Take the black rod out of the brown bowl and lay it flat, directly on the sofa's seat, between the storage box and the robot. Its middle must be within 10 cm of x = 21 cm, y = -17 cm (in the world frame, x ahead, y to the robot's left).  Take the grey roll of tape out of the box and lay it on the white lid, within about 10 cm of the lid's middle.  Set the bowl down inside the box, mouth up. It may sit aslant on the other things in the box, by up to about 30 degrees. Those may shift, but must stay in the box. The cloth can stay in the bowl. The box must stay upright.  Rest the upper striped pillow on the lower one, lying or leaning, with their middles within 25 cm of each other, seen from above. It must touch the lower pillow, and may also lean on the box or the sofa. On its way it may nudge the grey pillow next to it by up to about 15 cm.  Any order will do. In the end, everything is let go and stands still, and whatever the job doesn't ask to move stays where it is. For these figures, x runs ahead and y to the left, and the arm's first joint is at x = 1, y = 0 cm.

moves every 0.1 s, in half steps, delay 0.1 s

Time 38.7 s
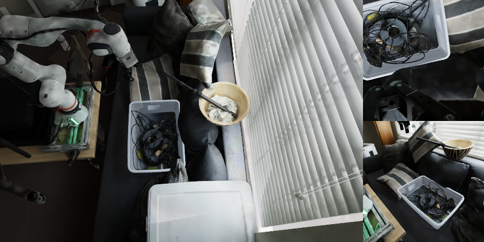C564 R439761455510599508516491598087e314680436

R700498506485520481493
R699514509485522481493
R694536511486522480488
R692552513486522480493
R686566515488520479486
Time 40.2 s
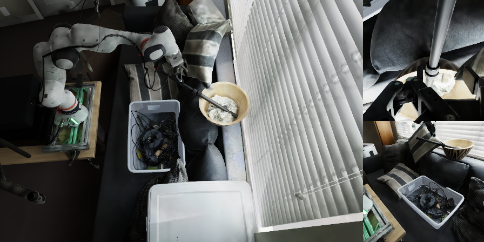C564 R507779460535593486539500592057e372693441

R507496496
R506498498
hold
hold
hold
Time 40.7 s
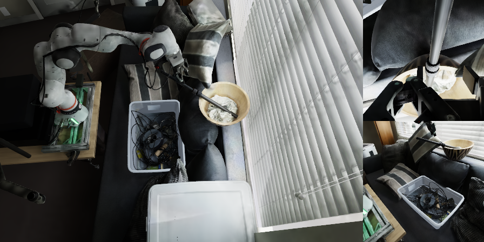C564 R508779460536592484540500592057e372693442

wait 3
R500510497
R505520493
R512540490
R521556488
R531568487
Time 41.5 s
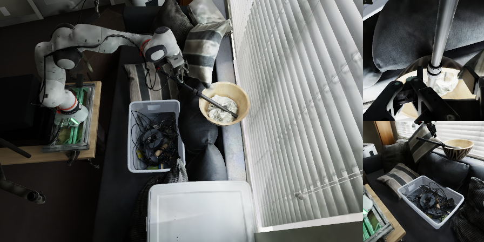C564 R508782459535592483540502592057e374694442

R538574487
R539576488
R539572488
R535558489
R531544493
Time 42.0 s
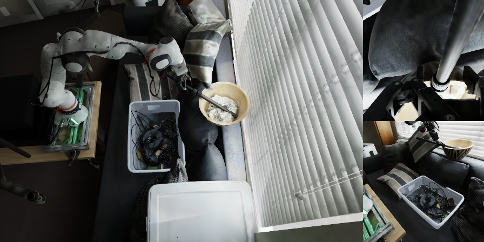C564 R513797456534593483540502592057e381700442

R523524497
R516510500
R511500501503498495460
R508496501503498495460
R506496501503498497460
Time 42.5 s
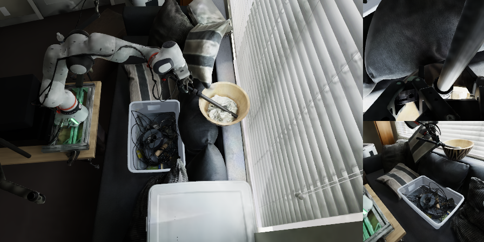C564 R516800455534592483540502592049e384703442

R504498499503500497460
R503500497503500497467
R503500497502500499470
R500500497502500499470
R499502498502500499470
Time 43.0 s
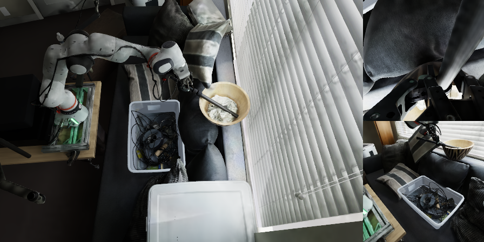C564 R516800455535592484540501592030e384703442

hold
R497504497
R496504498
R496504498
R492494499
R486486501
R474458506
R461430512499500498490
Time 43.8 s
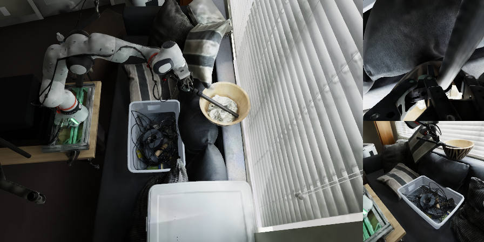C564 R517799455536592484540500592030e383702442

R447388518497500490490
R432356525493500485490
R428352526490500482474
R423368522489500483480
R500500500500500500487
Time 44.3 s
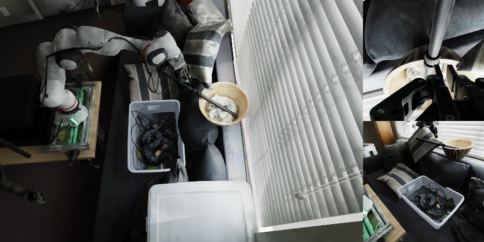C564 R513780459545588482539499592010e375695442

R500500500500500500493
R512520495
R508506504
R505494509
R503490510
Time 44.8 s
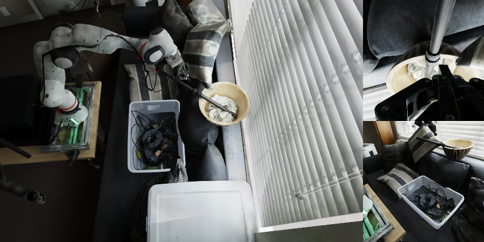C564 R512778458546587482539499592000e371693442

R503492510
R500494510
R500496510
R499498506
hold
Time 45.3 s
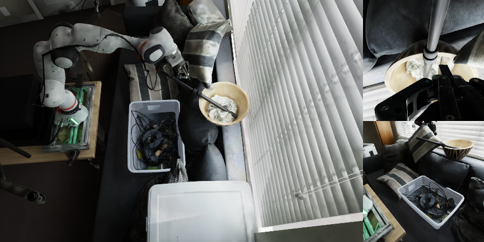C564 R513777459547587482539498592000e371693442

hold
hold
R499502498
R497502500
hold
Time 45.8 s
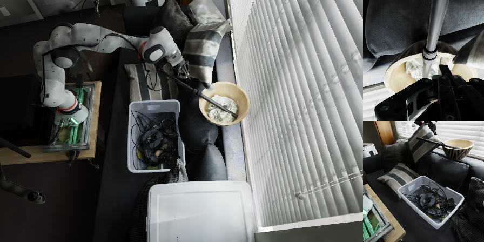C564 R513777459546587482539498592000e371693442

hold
hold
hold
R499510498501500504540
R497520497502500506540
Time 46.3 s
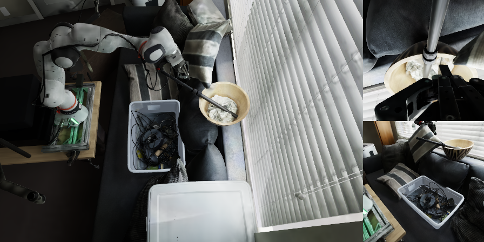C564 R512777459546587482539499592002e372693443

R493536495505502512540
R492550491504502515540
R494550489504502515534
R497544490503502513524
R501526492502500509514
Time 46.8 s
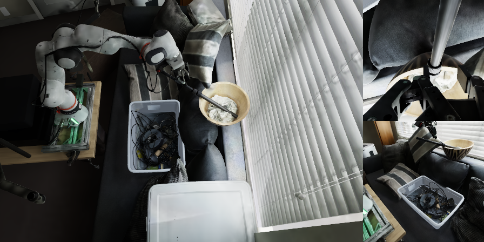C564 R510784459538591483540500592047e374694443

R502512496502500506505
R503502497
hold
hold
hold
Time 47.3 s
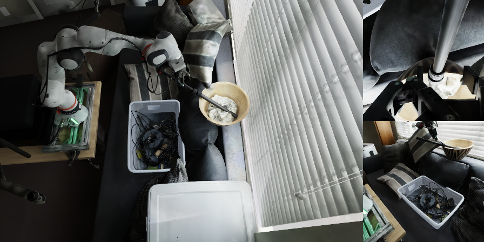C564 R510787458535592484540501592057e376696443

hold
hold
hold
hold
hold
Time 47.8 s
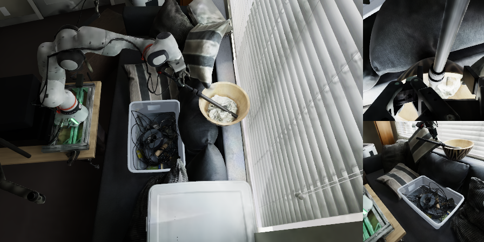C564 R510787458535592484540500592057e376696442

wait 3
R503508497
R506516498
R513532494
R519544492
R526552491
R531556490501498494500
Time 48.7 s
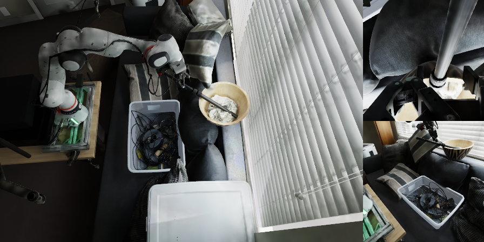C564 R511791457533593484540501592057e378698442

R532548492501498494500
R528538490499498493500
R522520492499498493500
R518506493499498493500
R513498494498498494460
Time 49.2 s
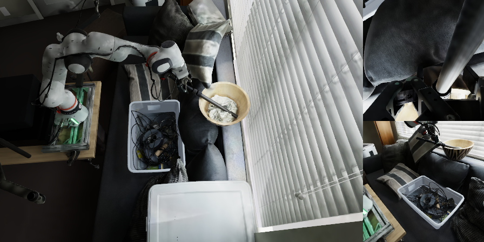C564 R514800456533593486540500592057e382701442

R512496495498500494460
R510496497498500494460
R509498495498500494460
R507500496496500495467
R503500497497500497478
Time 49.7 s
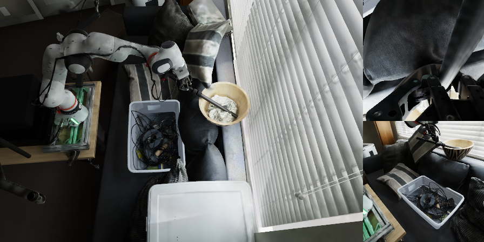C564 R515799456535593486540499592019e383702442

R502502499497500497482
R502502499499500498482
R499502498499502498482
R497504500
R497504500
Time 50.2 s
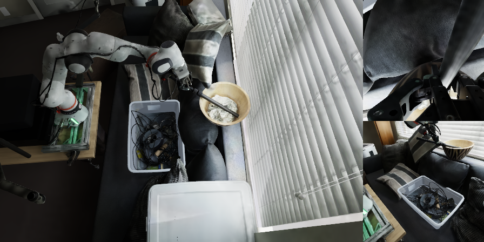C564 R516799456536592485539500592019e383702442

R496504498
R496502498
R493494501
R488484502
R477456506
R463428512499500498490
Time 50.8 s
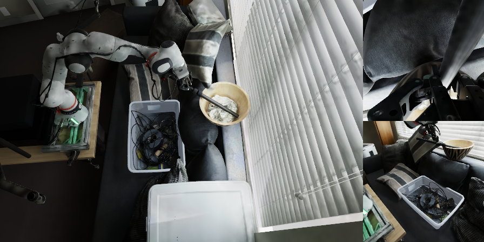C564 R516799456536592484540500592019e382701443

R449386516495500491490
R435350522492500484490
R430342522490500482490
R427350519490500482490
R436384511494500487490
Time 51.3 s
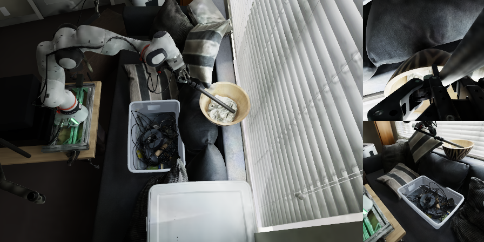C564 R511782460544588482540499592019e374694443

R447414502495500491490
R461446496496502495490
R474466493
R481476495
R485476497
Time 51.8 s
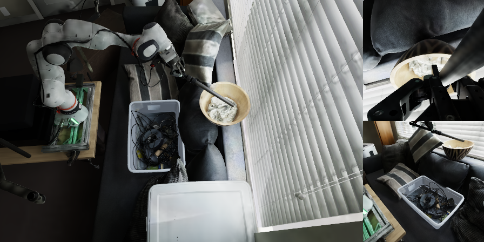C564 R506772461548585480540499592019e364688443

R487474500
R488472502
R488474502
R489480499
R490490498
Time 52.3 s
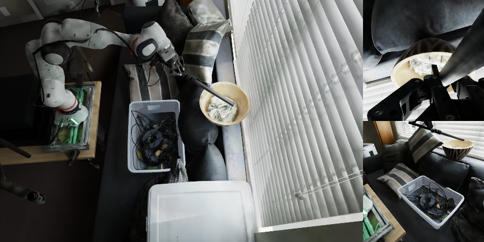C564 R505770461549585480540499592019e363688443

R496498498
R499504498
R503506500
R504504502
R506502501
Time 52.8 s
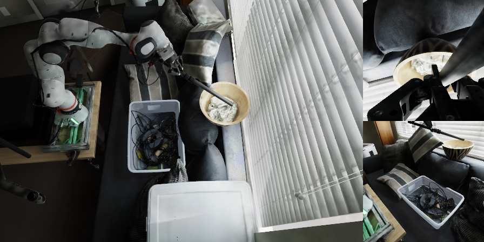C564 R503769460548585479540500592019e361687442

R506502501
R506502501
R506502501
R506502501
R506502501
R506502501
R506500501
R506500501
R506498501
R506498501
R504498502
hold
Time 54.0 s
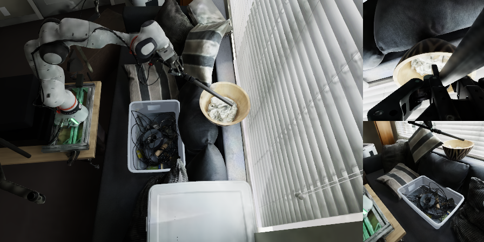C564 R504769460548585479540500592019e362687442

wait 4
R494498489500494500490
R485498479500492500490
R465492448500480497490
R443490425500470497490
R410484391502460496490
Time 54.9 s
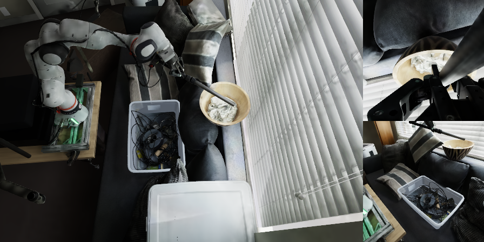C564 R504769457550584480536500593019e360687441

R383476368502452496490
R369472364503450495490
R385476398503460495490
R388478408502462493490
R410486442502470493490
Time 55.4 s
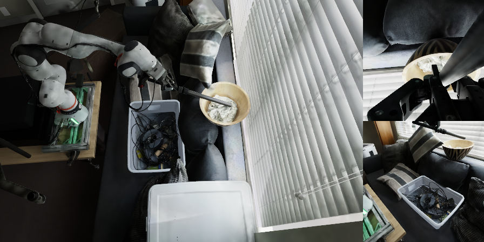C564 R491766433554584494511500599019e345681435

R411486430502464493490
R427490449502472493490
R416486427504464492490
R431488448505472493490
R415494425506462492490
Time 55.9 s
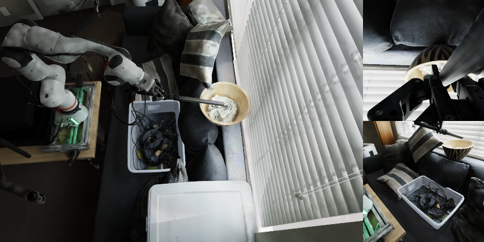C564 R480764418556583503492501600019e333680430

R399498409506452492490
R384512391508442491490
R375520380511438491490
R377532389514436489490
R385542398515434487490
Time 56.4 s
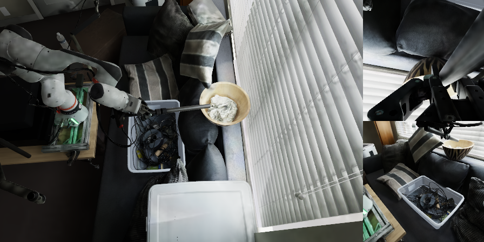C564 R459769390552582522461501592019e324680421

R398554408514434486490
R412562409514436486490
R430572418513442487490
R461552437507456489490
R476540442499464493490
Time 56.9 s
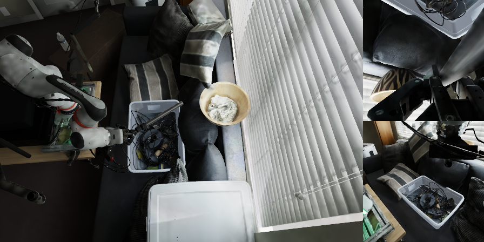C564 R439781373545576547432496573019e327683414

R492536450495468494490
R475564429495460494490
R454600406497452497490
R431634394502448499490
R422648390507446496490
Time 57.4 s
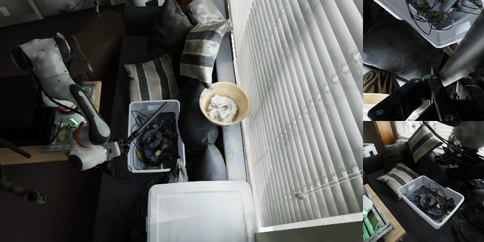C564 R430790361535576556416499554019e358688421

R427652402511450494490
R436646416514452491490
R443646431514456489490e526608356
R443646443514458489490e464580340
R440646459514462489490
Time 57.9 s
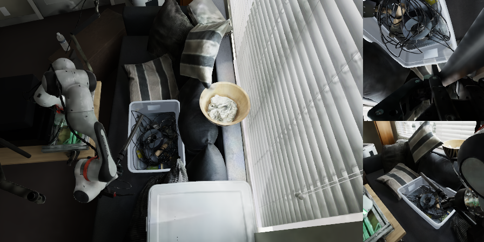C564 R413821345515573566404496527019e379710400

R441644463513468487490e388560336
R443648472511472485490e386572350
R445656483511478485490e396592365
R448666494513482487490
R451670504512484490490
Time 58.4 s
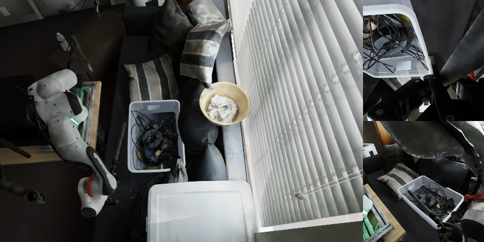C564 R398850339502569572400496506019e364723374

R458670512514482491490
R460668515514482491490
R469658525512486493490
R476650533511490491490
R485634548509494492490e461612472
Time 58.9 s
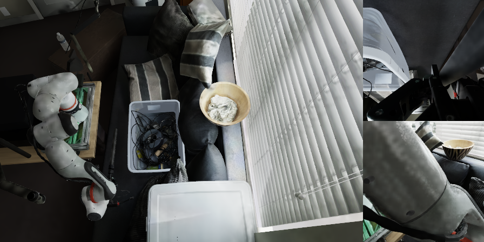C564 R386882341494565576400496495019e354746360

R494620559508496491490
R505604571506500492490
R508592579506502495490
R511584582505502496490e468558493
R510578588505502496490e461556493
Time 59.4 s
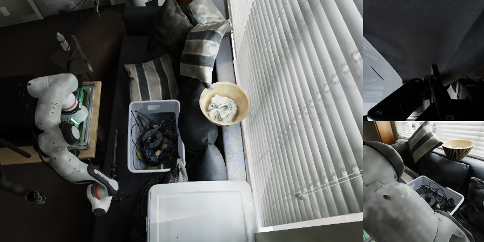C564 R383905351493564576400499492019e350763357

R511566582505506496490
R507556577505508496490
R505540566506506498490
R507526559504504499490e462526495
R508518553504504499490e459522495
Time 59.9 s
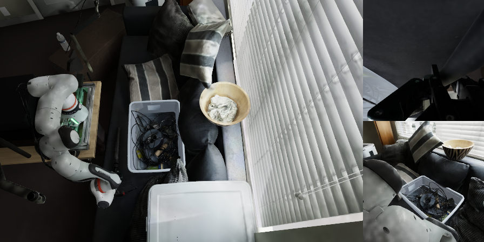C564 R382920362493564576400499492019e346773357

R511514551506506498490
R507510546506506498490
R506506545506504498490
R509500536e477506498
R511494529e479502497
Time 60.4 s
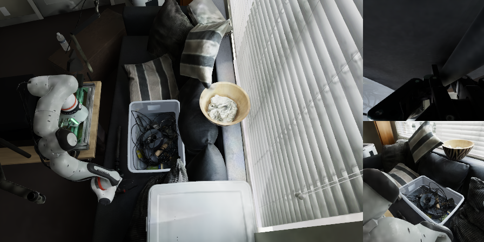C564 R382924367494564577400500492019e342777357

R510492525
R509492524504504499490
R508490522504504499490
R508490522
R507492521
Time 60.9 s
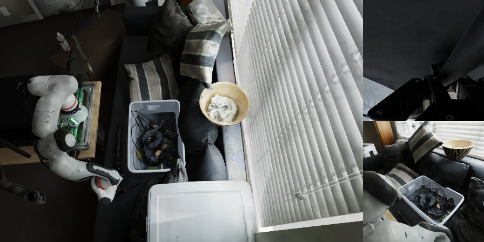C564 R383924368494564577400500492019e340778357

R504492515
R502494509
R500494503
R497494500
R499496498
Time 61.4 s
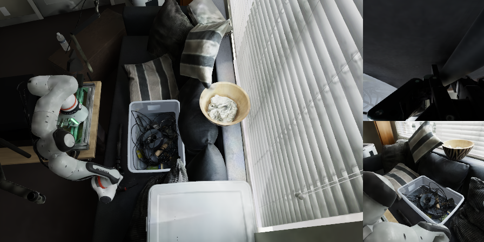C564 R383924370495562578400500493019e340778357

R499496498
R499496498
R499496498
R499496498
R499496498
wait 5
R498500501500500500525
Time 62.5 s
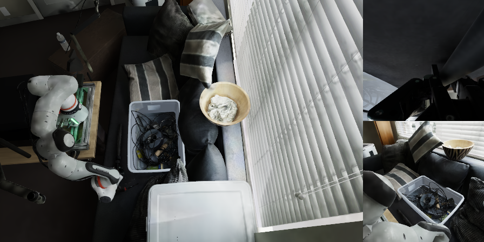C564 R383923370495563578400501493019e340778356

R497500500500500500525
R497502500500500500525
R499502498500500500515
R499504498500500500505
R499504498
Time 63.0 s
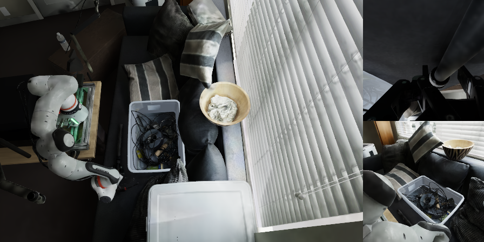C564 R383923370495562578400501493044e340777356

R499504498
R499504498
R499504498
R499504498
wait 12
R502492490
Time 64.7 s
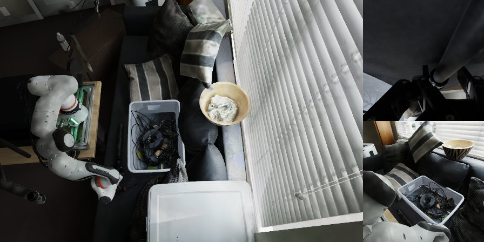C564 R383923370495563578400500493043e340778356

R503484482
R506464456
R508446434
R511418416e480462491
R513396403e477450488
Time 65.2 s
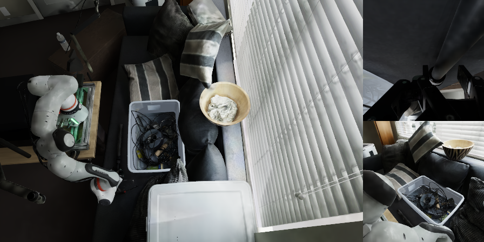C564 R383920364494562578400500493043e340776356

R512366402
R503350404
R503340419494504505500
R506338432490506510500
R517358468484514518500e463368499
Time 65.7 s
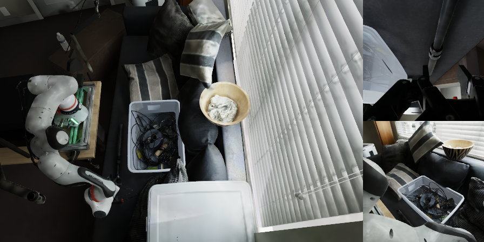C564 R388895344496564577400501494043e338763355

R524378501478520523500e469360507
R530408540468530534500
R532432564458534540500
R536446584450540546500
R535448593446542550500
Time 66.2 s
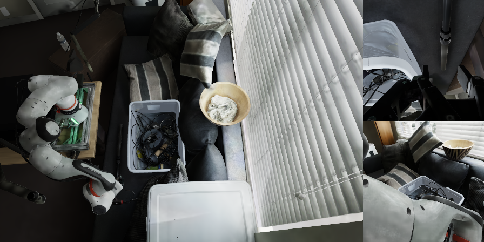C564 R397881345497573568401487511043e338746356

R534448594442542553500
R530446589441542554500
R526448582438542554500
R528448575437542552500
R531448573434544549500
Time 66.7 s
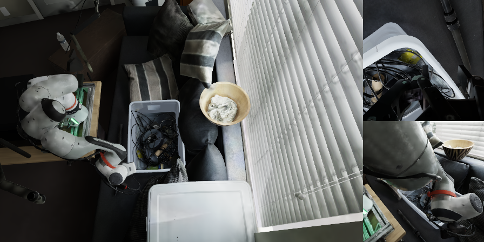C564 R411874364485588544419463546043e354724369

R536450572435546546500
R541454572434548539500
R544460572434550534500
R548468574434554524507
R551476577432556518507
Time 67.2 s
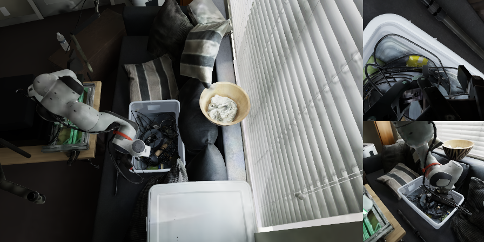C564 R421869380469593520444465575044e373714387

R555484579431556508510
R556492581430556500505
R558498582430556490510
R559504581432554484507
R562508578431552476512
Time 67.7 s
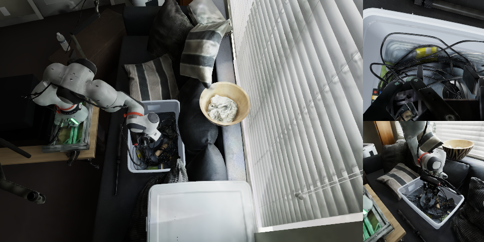C564 R433868398465593493476498597060e386712409

R565514579433550472507e545516636
R568520579433550470511e545532639
R570528582433548470506
R569536580433548470513
R568542576433548472507
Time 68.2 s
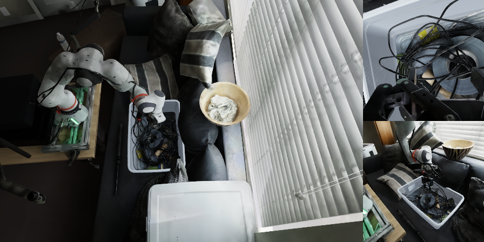C564 R445870417472590466509538592076e394716435

R565568569435548471510
R561590564436546473500
R549630553440542474500
R541660547445540478500
R532664536455534480500
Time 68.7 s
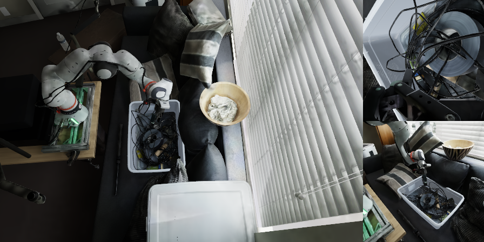C564 R454883435471574440542566562087e401739458

R529658525460530483500
R524624514470522486500
R522592505478518489500
R519556498488512492500
R515530493492510494500
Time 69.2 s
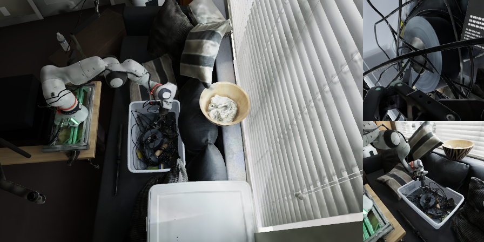C564 R457903440468566431552573545086e402767466

R510514490495508494500
R502506490496506495500
R497506490497506497500
R493506488496506498500
R493508488
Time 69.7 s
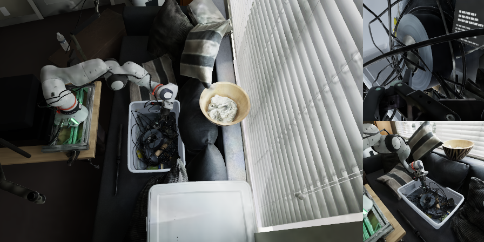C564 R459905440469565431554572543086e402773465

R495508491
R496506495
hold
hold
hold
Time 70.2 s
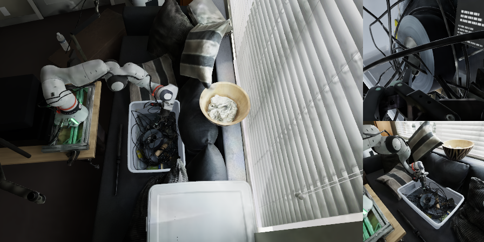C564 R458906439468564430555573541086e402775465

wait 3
R496506495
R497514490
R493528479503500503500
R494540471
R494542468
R496542470
